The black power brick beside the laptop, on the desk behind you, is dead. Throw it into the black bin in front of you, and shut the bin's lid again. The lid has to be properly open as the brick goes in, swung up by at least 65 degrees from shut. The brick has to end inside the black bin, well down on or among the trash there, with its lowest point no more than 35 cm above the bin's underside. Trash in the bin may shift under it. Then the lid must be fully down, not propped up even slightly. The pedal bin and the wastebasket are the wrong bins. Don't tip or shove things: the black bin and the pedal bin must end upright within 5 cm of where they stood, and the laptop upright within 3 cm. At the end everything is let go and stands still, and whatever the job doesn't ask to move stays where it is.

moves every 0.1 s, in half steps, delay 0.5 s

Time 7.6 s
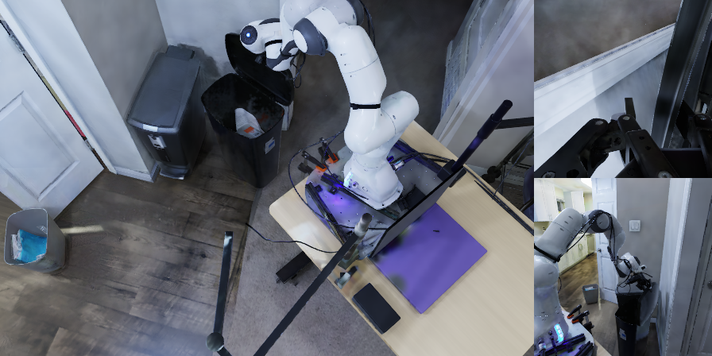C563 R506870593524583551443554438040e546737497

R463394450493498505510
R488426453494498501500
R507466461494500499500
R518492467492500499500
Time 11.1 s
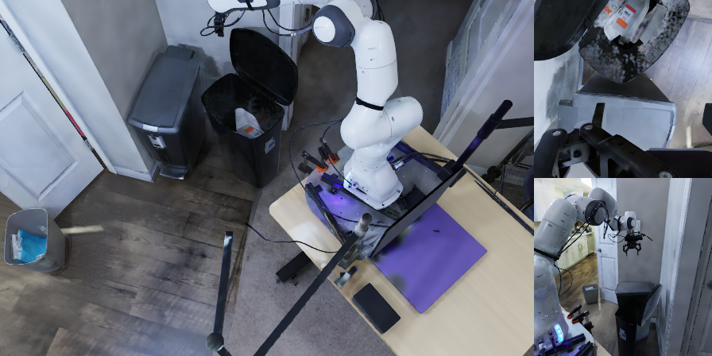C563 R457807564498600505493505400088e554723490

R478414317505470491500
R480418317505470491500
R480420319503470494500
R481422321503470494500
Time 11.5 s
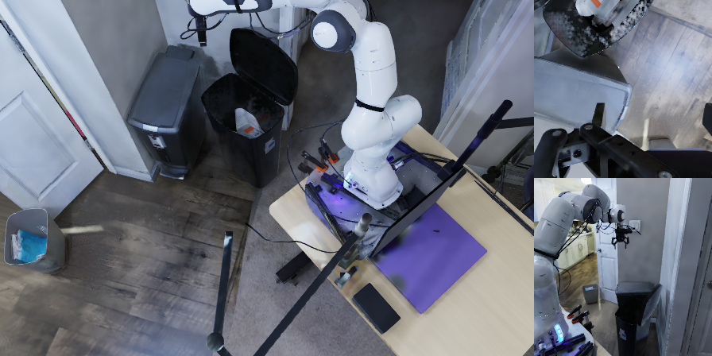C563 R442795539496600499513499401088e551720483

R483426321503470494500
R485426320503470494500
R488426318503470496500
R492428315503468496500
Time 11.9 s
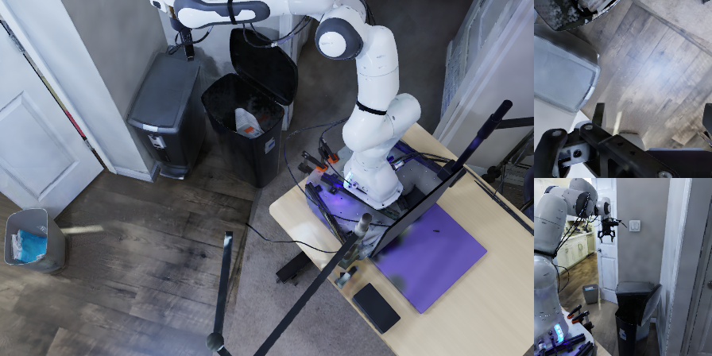C563 R434782511497600498529499404088e550715473

R500432314503468496500
R506436314501468496500
R516442314503468496500
R523446318503470496500
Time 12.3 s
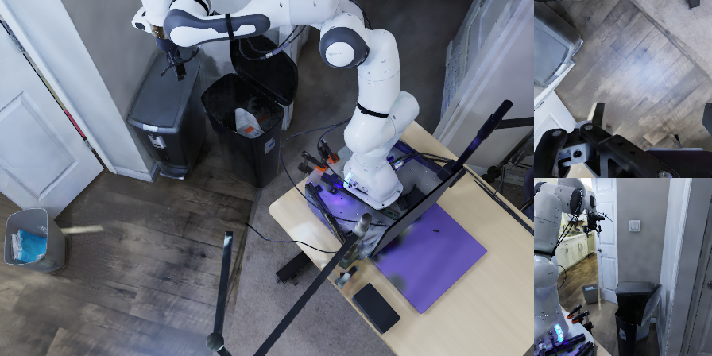C563 R429772482498600499545500411088e549712464

R531452317503470496500
R535456318504470497500
R543462319506470497500
R549466320506470497500
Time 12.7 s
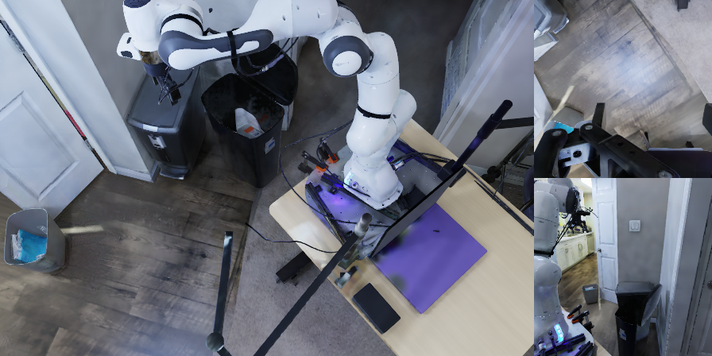C563 R427763451498600498561500421088e548711456

R556468323508470499500
R560470327508472499500
R569472332508472499500
R575474333508472499500
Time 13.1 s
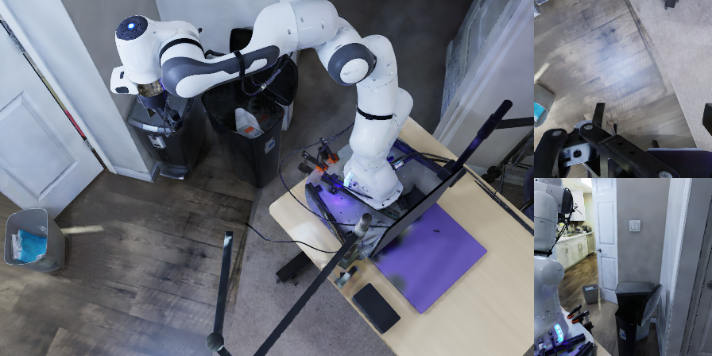C563 R431757420499600497576499435088e546710449

R586476340508472499500
R594478342506472499500
R608480351506472499500
R617480360506472501500
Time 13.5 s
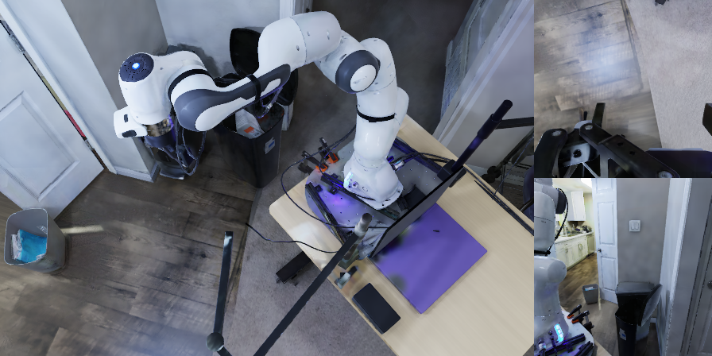C563 R440753390500600496587499451088e546710442

R629482372506472501500
R640482381506472503500
R651484392508474503500
R660486398508474503500
